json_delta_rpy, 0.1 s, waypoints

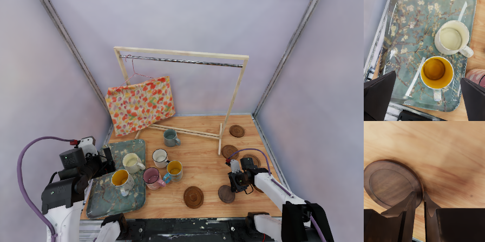R 178 -263 20, 19 30 -93, 38 -90 -22, 12. L 213 364 281, 72 21 -66, 27 -96 0, 90. Camera -55 1 873, 66 1 -75, -1 -100 -3

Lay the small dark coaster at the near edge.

{"right": {"position": {"x": 7.0, "y": 7.1, "z": -0.8}, "rotation": {"roll": 2.4, "pitch": -2.4, "yaw": 1.1}, "grip": 0.33}, "left": {"position": {"x": 0.7, "y": 0.0, "z": 0.7}, "rotation": {"roll": -0.1, "pitch": -0.2, "yaw": -0.6}}}
